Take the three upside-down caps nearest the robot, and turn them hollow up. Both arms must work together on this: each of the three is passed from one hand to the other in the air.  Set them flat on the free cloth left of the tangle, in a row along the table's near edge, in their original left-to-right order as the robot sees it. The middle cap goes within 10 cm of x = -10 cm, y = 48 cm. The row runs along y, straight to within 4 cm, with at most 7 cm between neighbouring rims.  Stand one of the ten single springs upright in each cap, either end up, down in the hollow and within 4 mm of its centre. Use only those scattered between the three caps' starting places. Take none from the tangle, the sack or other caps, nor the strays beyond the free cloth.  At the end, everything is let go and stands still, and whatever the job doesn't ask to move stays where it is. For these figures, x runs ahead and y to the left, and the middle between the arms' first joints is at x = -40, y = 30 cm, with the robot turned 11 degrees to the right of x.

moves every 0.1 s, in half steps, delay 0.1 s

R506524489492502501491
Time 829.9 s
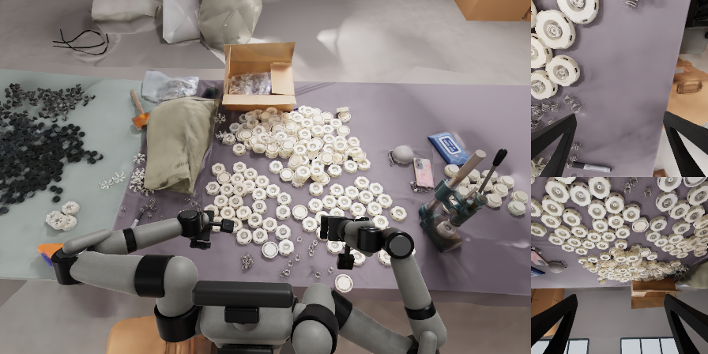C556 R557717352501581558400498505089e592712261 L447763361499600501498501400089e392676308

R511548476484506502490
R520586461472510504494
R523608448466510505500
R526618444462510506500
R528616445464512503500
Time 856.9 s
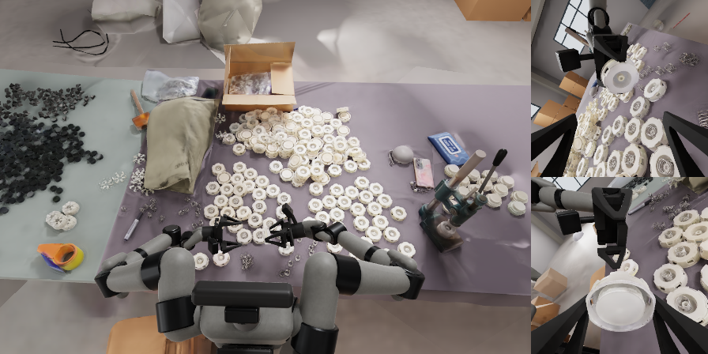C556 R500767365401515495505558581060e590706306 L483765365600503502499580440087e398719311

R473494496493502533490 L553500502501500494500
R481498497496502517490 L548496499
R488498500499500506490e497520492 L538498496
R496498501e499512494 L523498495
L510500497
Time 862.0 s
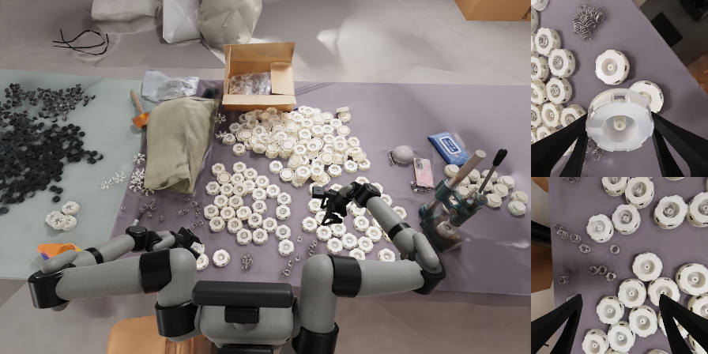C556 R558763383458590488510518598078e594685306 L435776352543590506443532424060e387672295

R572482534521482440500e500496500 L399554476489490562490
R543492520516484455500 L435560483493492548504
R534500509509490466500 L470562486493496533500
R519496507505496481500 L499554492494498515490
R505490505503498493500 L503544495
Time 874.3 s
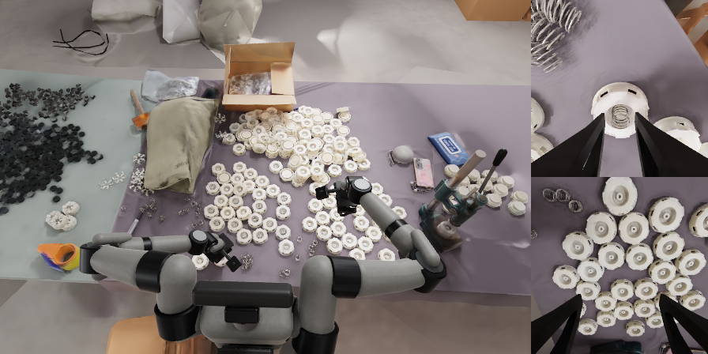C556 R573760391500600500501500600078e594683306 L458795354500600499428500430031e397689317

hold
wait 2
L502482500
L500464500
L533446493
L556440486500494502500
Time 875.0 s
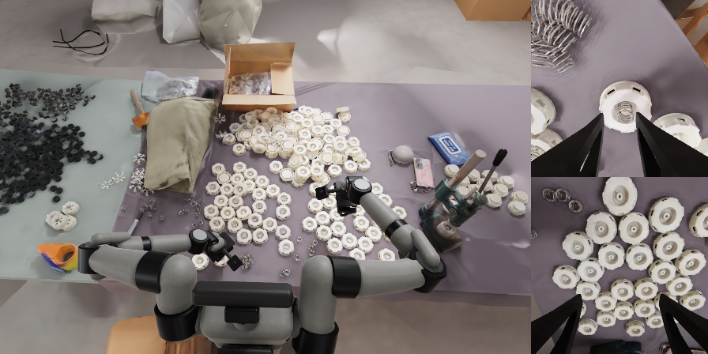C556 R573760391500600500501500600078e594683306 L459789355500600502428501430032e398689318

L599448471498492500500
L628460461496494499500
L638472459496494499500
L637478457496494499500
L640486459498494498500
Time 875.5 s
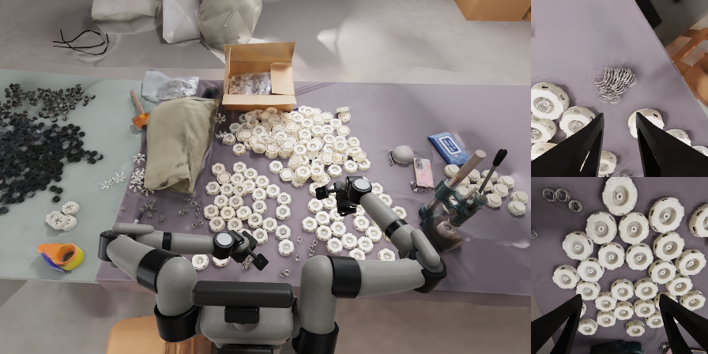C556 R573760391500600500501500600078e594683306 L487780348500600501436501423032e410696329

L640492459498494498500
L636506462498494500500
L638512459498494498500
L608528466
L578540470498498498500e583542504
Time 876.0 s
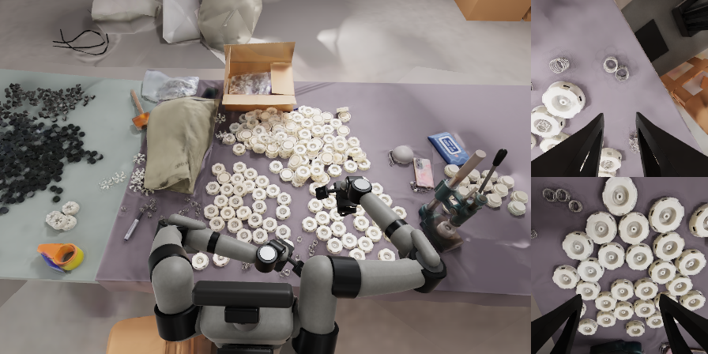C556 R573760391500600500501500600078e594683306 L516781341501600501441502420032e434709340

L534548483
L509548491
L499538492
L497534494
L499518494
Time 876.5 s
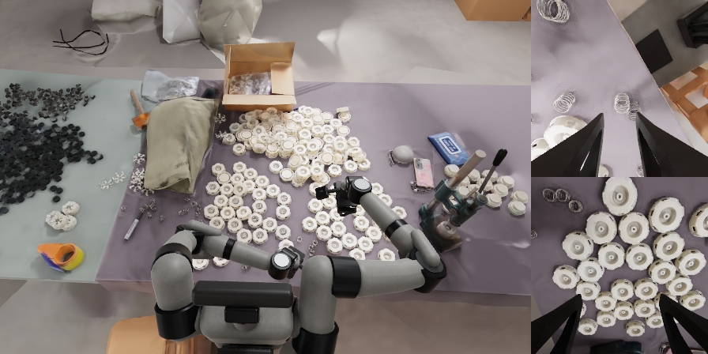C556 R573760391500600500501500600078e594683306 L523791339501600501442501418032e444717340

L497510494
L499504496
L499502496
L497502496
L497502496
L497502496
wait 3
L500512500
L498522500
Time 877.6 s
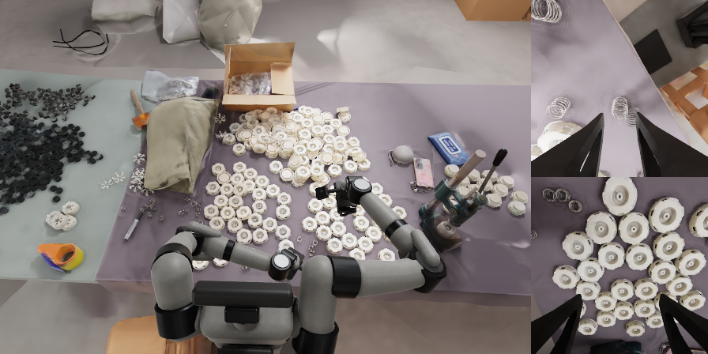C556 R573760391500600500501500600079e594683306 L523793339501600500442501419032e444718339

L496528501
L500524498
L500516500
L500510500
L500504502500500500475
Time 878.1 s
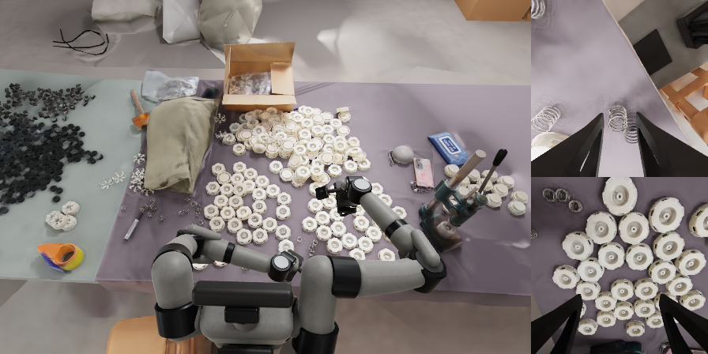C556 R573760391500600500501500600079e594683306 L523798338501600499442500419032e444721338

L500502502500500500476
L501500504502500500486
hold
hold
hold
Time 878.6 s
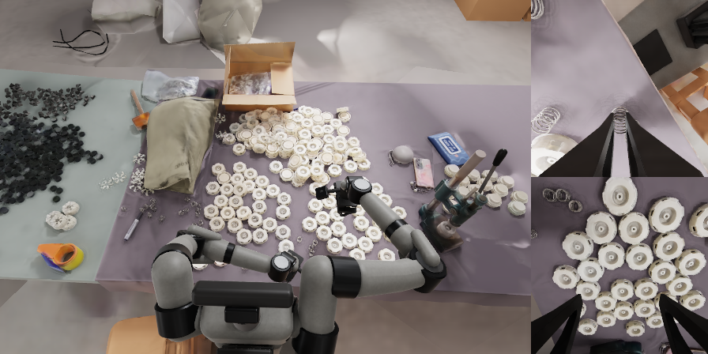C556 R573760391500600500501500600079e594683306 L523798338501600500442500419011e444720338

L498478502
L500456500
L466436505
L429432511498500502505
L380446522
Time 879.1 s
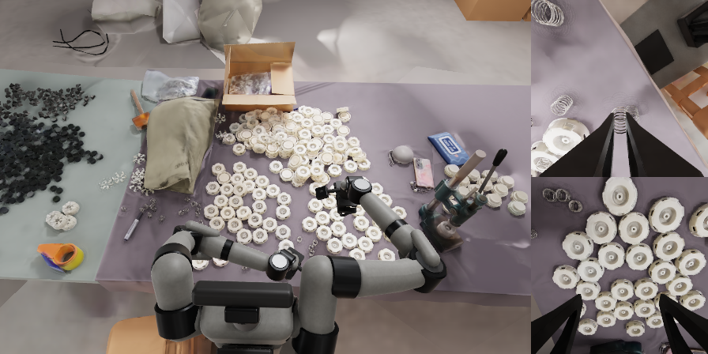C556 R573760391500600500501500600079e594683306 L521789338503600501440503420011e440715338

L358458525
L350468522
L350472526
L350476526
L348478525
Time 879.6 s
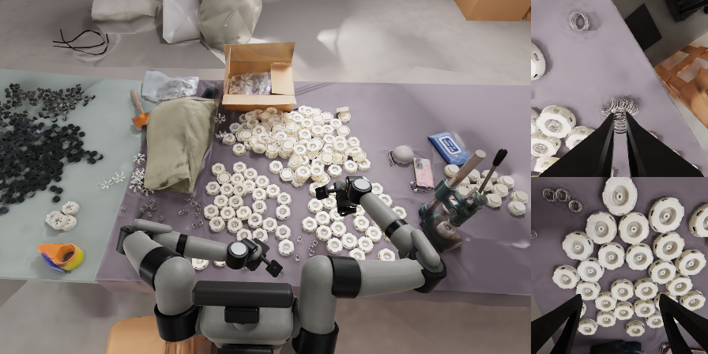C556 R573760391500600500501500600079e594683306 L488780344501600501440501420011e411697329

L348484523
L348486525e441396402
L350496524e462408411
L347500529
L377520518
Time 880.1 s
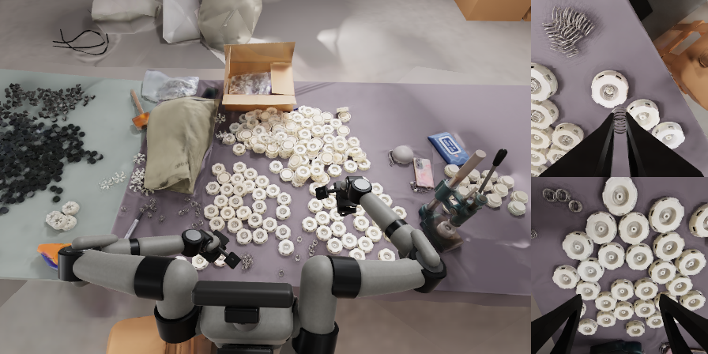C556 R573760391500600500501500600079e594683306 L449779349500600500439500421011e393676308

L411534513
L465542507
L494544499
L506536501
L507528505
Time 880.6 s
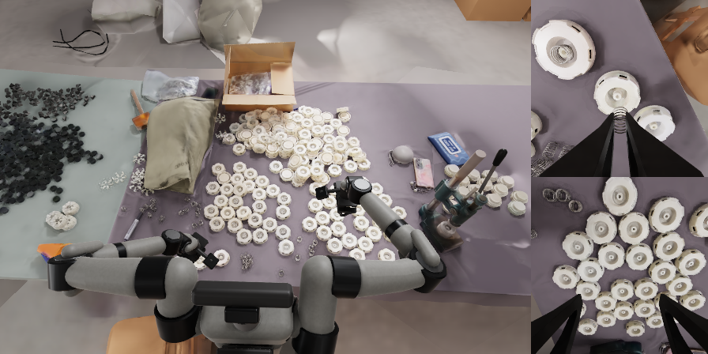C556 R573760391500600500501500600079e594683306 L437787350500600499441499419011e391675304

L501512506
L503502508
L501498508
L501496508
L501496508
L501498508
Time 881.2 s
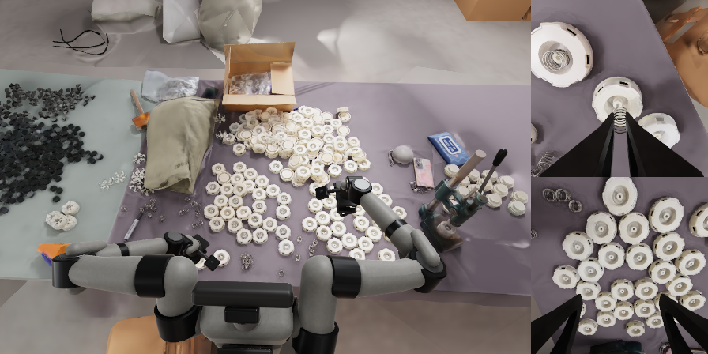C556 R573760391500600500501500600079e594683306 L437790350500600499441499419011e392677305

L501498506
hold
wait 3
L502508500
L502516498
L501518496
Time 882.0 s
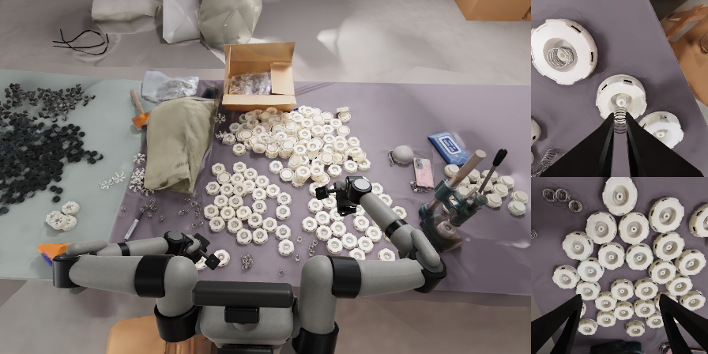C556 R573760391500600500501500600079e594683306 L438791351500600500441500419011e392678306

L499516496
L500512498
L498512498
L498510498
L500510498
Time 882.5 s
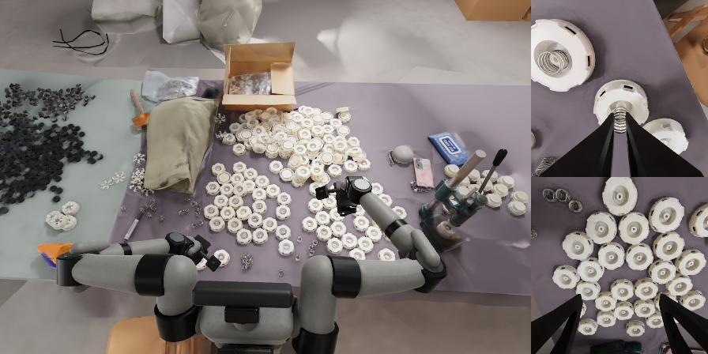C556 R573760391500600500501500600079e594683306 L438793351500600500441500419011e392680307

L500510498
L500512498
L498508498
hold
hold
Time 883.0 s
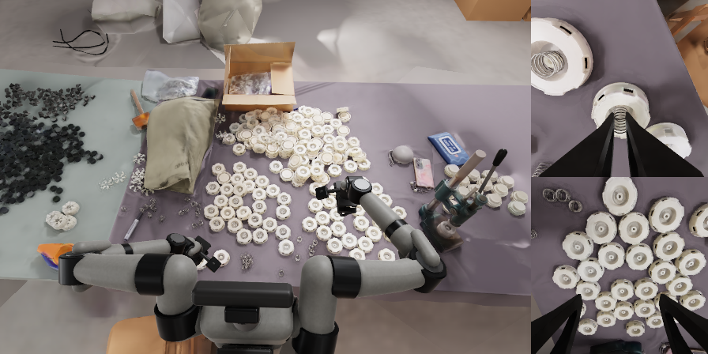C556 R573760391500600500501500600079e594683306 L438795351500600500441500419011e392681308

hold
L500500500500500500522
L500500500500500500522
L500500500500500500516
hold
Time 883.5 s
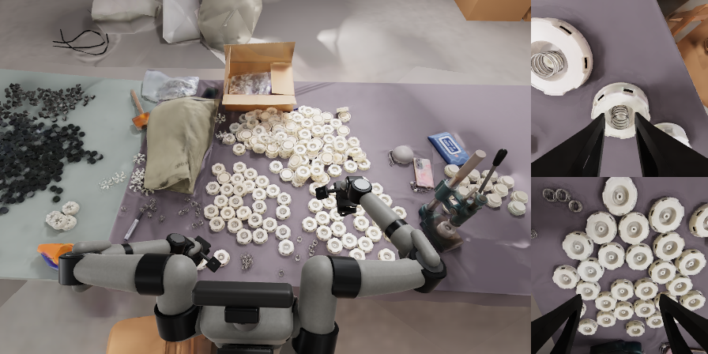C556 R573760391500600500501500600079e594683306 L438795351500600500441500419031e392681307

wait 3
L500482500
L500464500
L536448501
L570444498
L613454495
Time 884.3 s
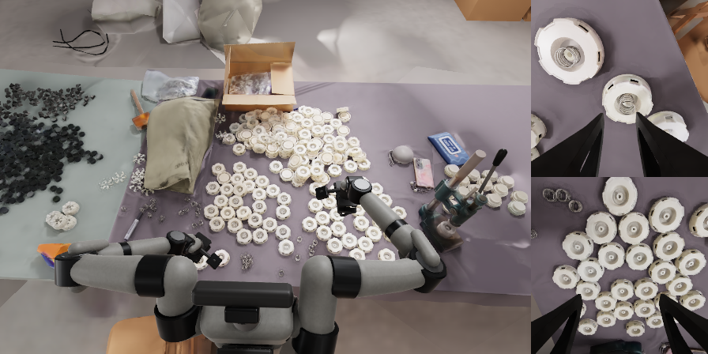C556 R573760391500600500501500600079e594683306 L440788353499600502442501419032e393679308

L638466490495502497500
L646476487495502497500
L646480487493502497500
L648486486493504497500
L648490486495504497500
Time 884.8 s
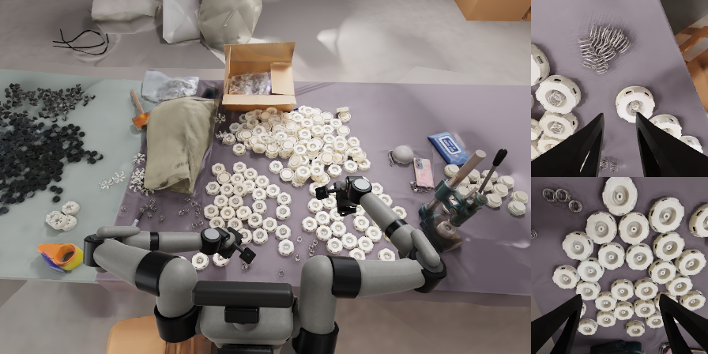C556 R573760391500600500501500600079e594683306 L472781354499600503442502418032e402688322

L646492490
L643494493
L646496492
L647496494
L646506492
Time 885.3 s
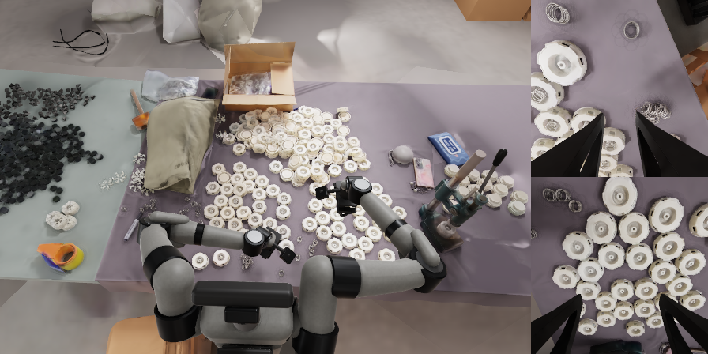C556 R573760391500600500501500600079e594683306 L509780354500600501442501418032e429703340

L644512493
L614526489
L585534487
L543542490
L513546492
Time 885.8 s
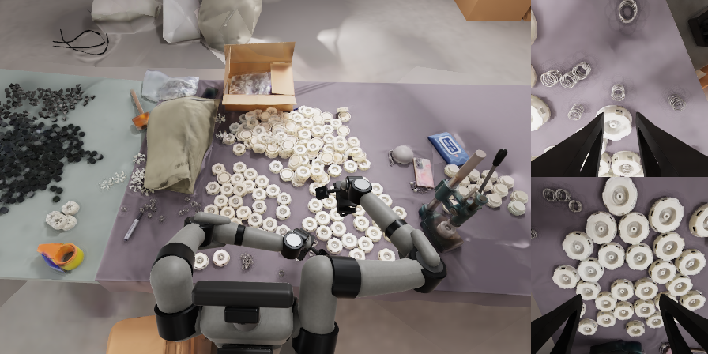C556 R573760391500600500501500600079e594683306 L534785353501600501442502419032e452711343

L501538494
L497534492
L499518494
L499508494
L501502496
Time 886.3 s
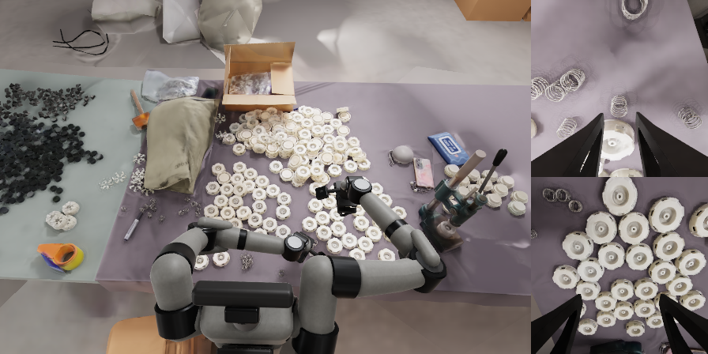C556 R573760391500600500501500600079e594683306 L533793354501600500443501418032e454715341

L501502496
L501502496
L501502496
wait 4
L498510502
L499520504
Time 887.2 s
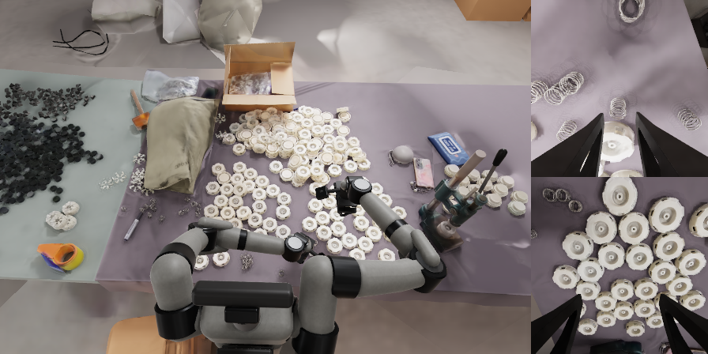C556 R573760391500600500501500600079e594683306 L534793353501600500442501419032e454716341

L498526502
L500524500
L502514498
L502508498
L502502500500500500476
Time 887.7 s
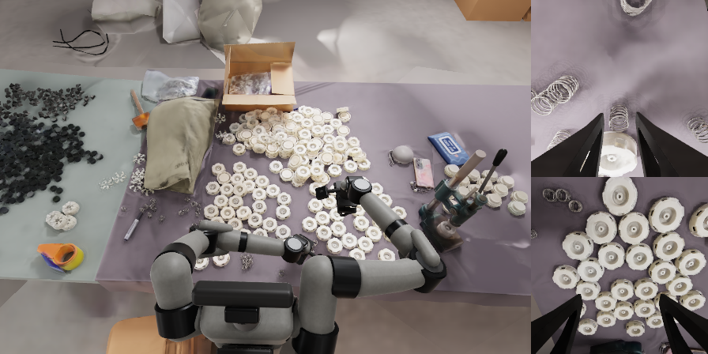C556 R573760391500600500501500600079e594683306 L534798354501600500442500419032e454718340

L500500500500500500476
L500500500500500500486
hold
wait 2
L500478500
L500456500
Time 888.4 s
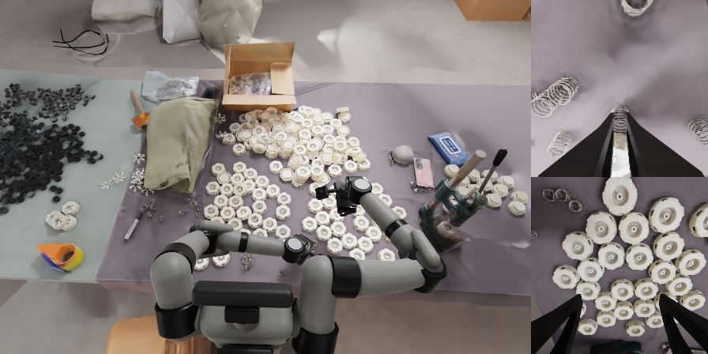C556 R573760391500600500501500600079e594683306 L534798354501600500442501419012e452717341

L461440498
L421440498
L368456499497496505500
L347468502497494507500
L340474499497496505500
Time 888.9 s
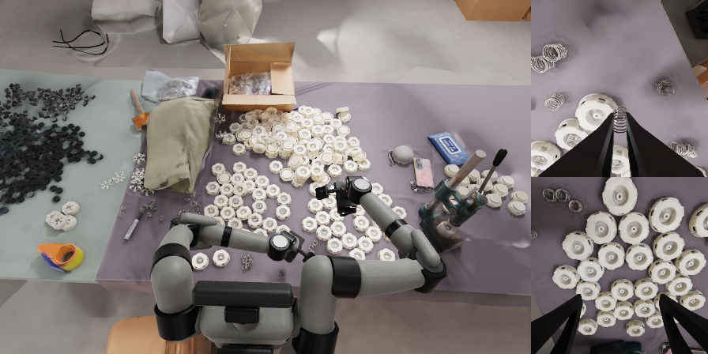C556 R573760391500600500501500600079e594683306 L516784352502600501440502420012e436707340

L346476501
L344480499
L342482495499496504500
L342484495498494502500
L343486493498494502500
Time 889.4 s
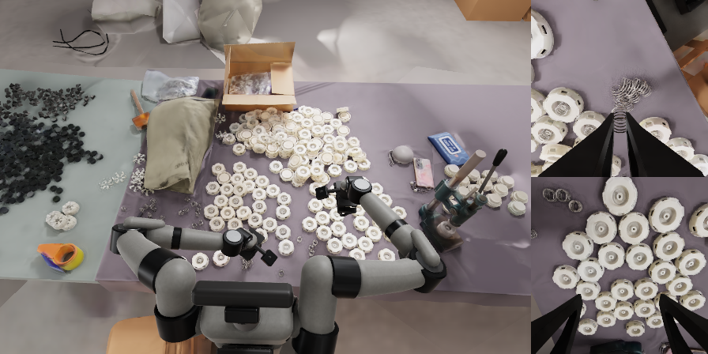C556 R573760391500600500501500600079e594683306 L484779352501600501439502420012e408692328

L344488495
L345490493
L345492493e465412400
L343494491e480424408
L342500499502494502500
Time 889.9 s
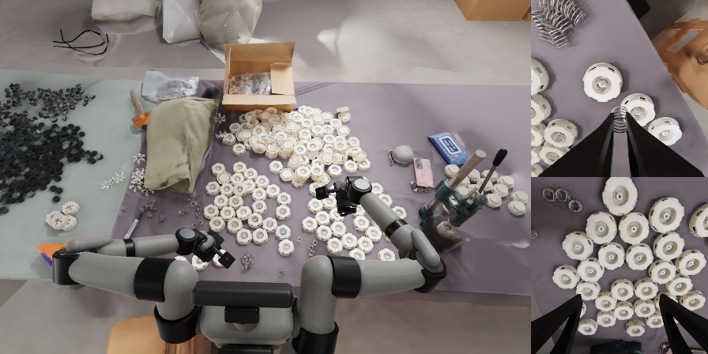C556 R573760391500600500501500600079e594683306 L448778349501600500439500421012e393673305

L346504501502494502500
L377520500
L405530502
L457542496
L490542499
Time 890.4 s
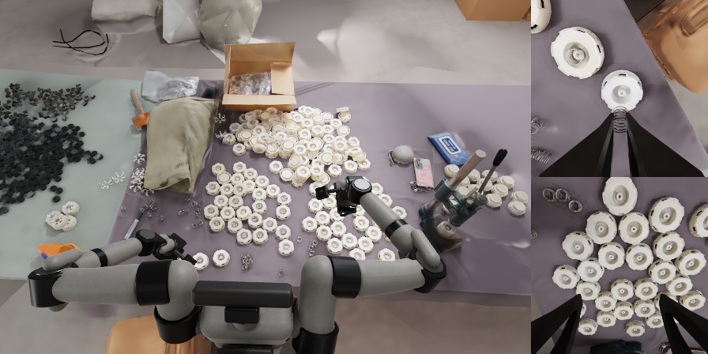C556 R573760391500600500501500600079e594683306 L417783348500600500442500419012e391666294

L505536505
L501528508
L497514508
L497504508
L495498509
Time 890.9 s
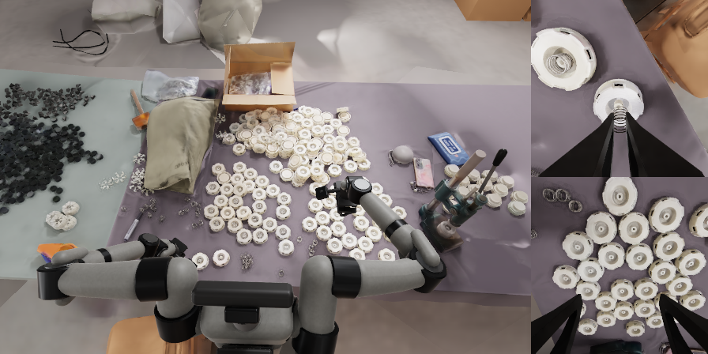C556 R573760391500600500501500600079e594683306 L418790347501600499441499419012e390671298

L495498509
L497498508
L497498508
L497498507
hold
hold
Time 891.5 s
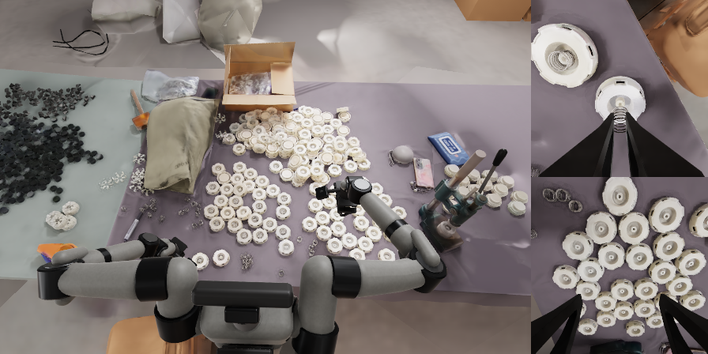C556 R573760391500600500501500600079e594683306 L417790348500600500442500419012e390671298

L498508500
L496516501
L498518498
L502512500
L502510500
L502508502
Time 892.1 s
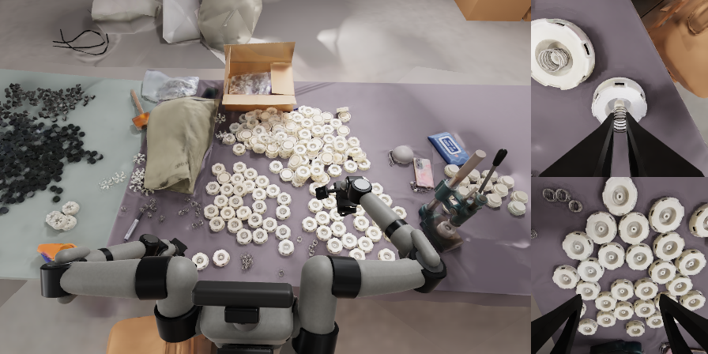C556 R573760391500600500501500600079e594683306 L417793348500600500442500419012e390673300

L500508500
L502508500
L500510500
L500510500
L502506500
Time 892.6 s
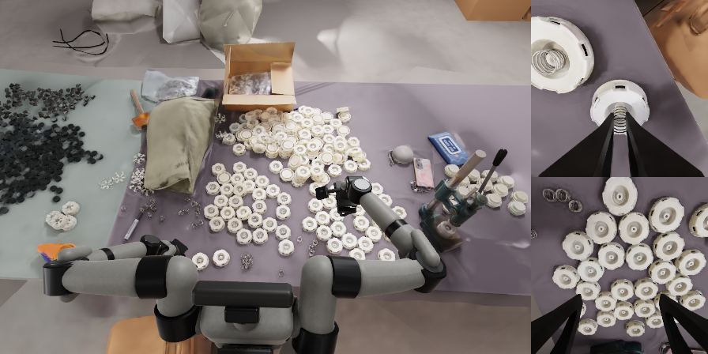C556 R573760391500600500501500600079e594683306 L417795348500600500442500419012e390674301

hold
hold
hold
L502500500500502500522
L502500500500502500522
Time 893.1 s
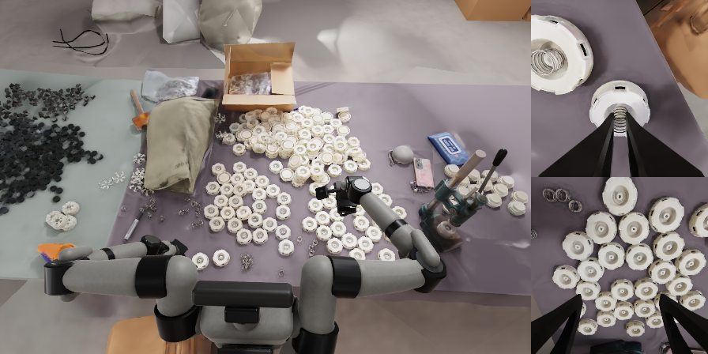C556 R573760391500600500501500600079e594683306 L417795348500600500442500419018e390674301

L502500500500500500515
hold
hold
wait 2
L500482498
L500464498
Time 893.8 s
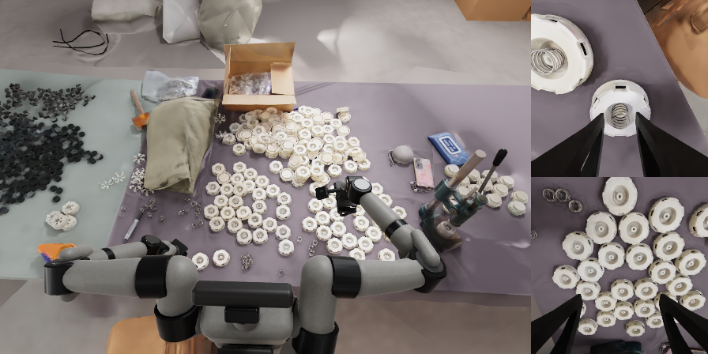C556 R573760391500600500501500600079e594683306 L417795348500600500441500419032e390673300

L502436502500500500540
L493420497498500500540
L495414495498500500534
L495414497498498500515
L497432496498498500506
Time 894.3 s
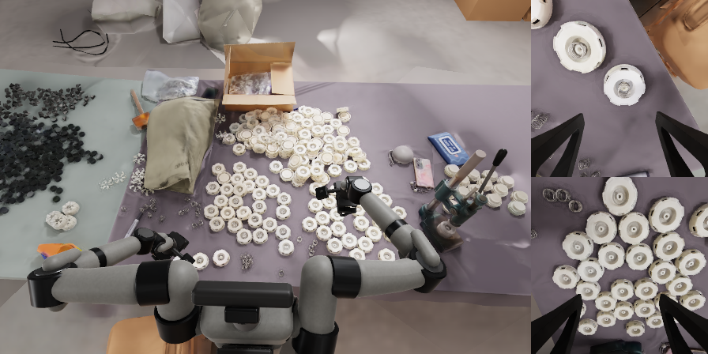C556 R573760391500600500501500600079e594683306 L417779349500600501440501420075e391665293

L497448496
L497472496
L500486498
L502496498
L501498496
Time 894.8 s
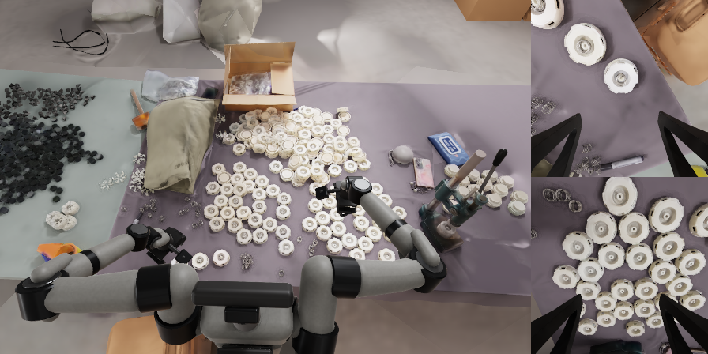C556 R573760391500600500501500600079e594683306 L417771349499600501441500419078e392660287

L501498496
L502498498
hold
hold
hold
hold
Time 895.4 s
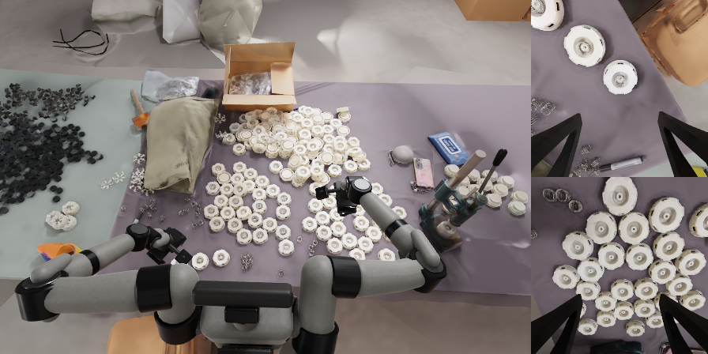C556 R573760391500600500501500600079e594683306 L417771348500600500441500419078e392660287

hold
hold
hold
hold
hold
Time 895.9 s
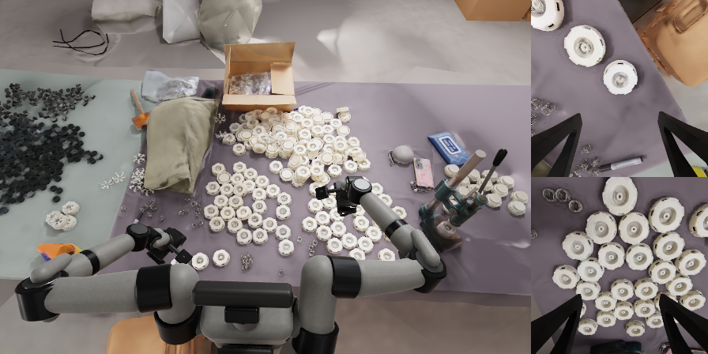C556 R573760391500600500501500600079e594683306 L417771348500600500441500419078e392660287

hold
hold
hold
hold
hold
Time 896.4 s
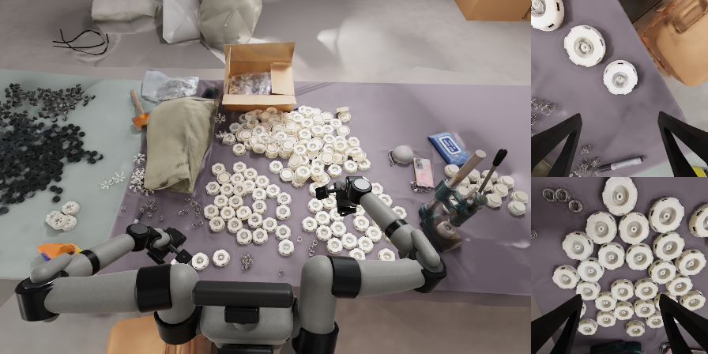C556 R573760391500600500501500600079e594683306 L417771348500600500441500419078e392660287

done
